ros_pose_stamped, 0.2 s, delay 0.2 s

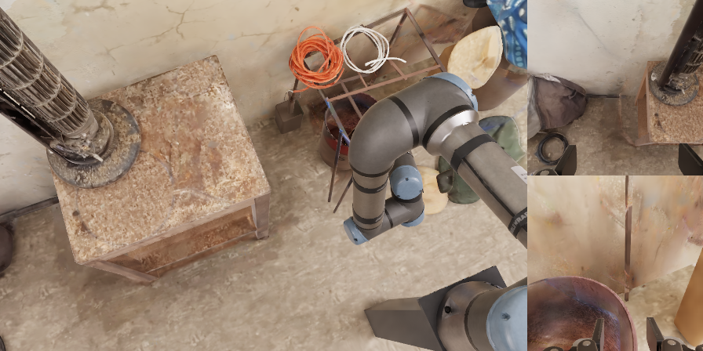R 539 -550 -348, 74 -32 -60, -42 -91 -3, 40. L 370 424 511, 47 1 -88, 0 -100 -1, 88. Camera 166 -10 1050, 24 -10 -97, -38 -93 0
right_pose: {position: {x: 0.5394, y: -0.5498, z: -0.3475}, orientation: {x: 0.872, y: -0.198, z: 0.440, w: 0.082}}
right_gripper: {position: 0.0403}
left_pose: {position: {x: 0.3700, y: 0.4237, z: 0.5110}, orientation: {x: -0.970, y: 0.001, z: -0.242, w: 0.007}}
left_gripper: {position: 0.0876}

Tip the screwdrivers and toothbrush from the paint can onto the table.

right_pose: {position: {x: 0.5511, y: -0.5563, z: -0.3845}, orientation: {x: 0.873, y: -0.204, z: 0.437, w: 0.080}}
right_gripper: {position: 0.0397}
